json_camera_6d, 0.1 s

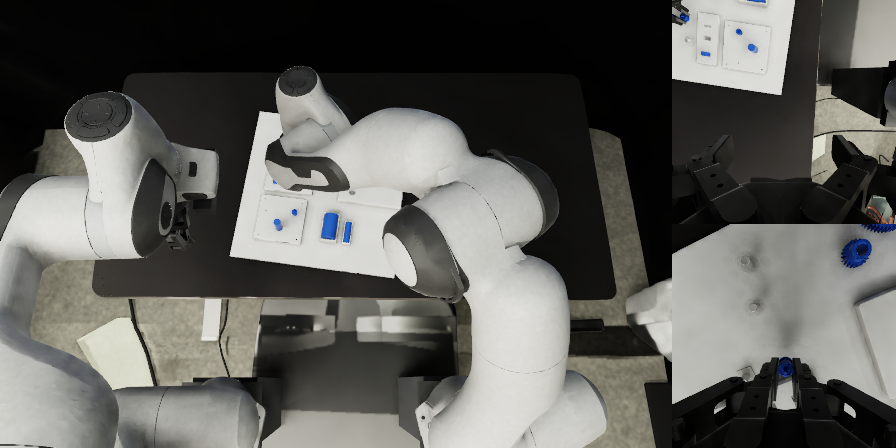R -67 -151 1159, 0 30 96, 85 51 -16, 12. L -246 -15 825, 1 30 95, 2 95 -30, 85. Camera 1108, 0 -31 -95
{"right": {"position": [-0.067, -0.151, 1.159], "rotation": [0.532, -0.809, 0.252, 0.847, 0.508, -0.157], "gripper": 0.012}, "left": {"position": [-0.246, -0.015, 0.825], "rotation": [1.000, -0.019, -0.004, 0.017, 0.953, -0.302], "gripper": 0.085}}

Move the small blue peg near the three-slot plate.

{"right": {"position": [-0.087, -0.157, 1.144], "rotation": [0.630, -0.740, 0.236, 0.776, 0.600, -0.193], "gripper": 0.000}, "left": {"position": [-0.246, -0.015, 0.825], "rotation": [1.000, -0.019, -0.004, 0.017, 0.953, -0.302], "gripper": 0.085}}
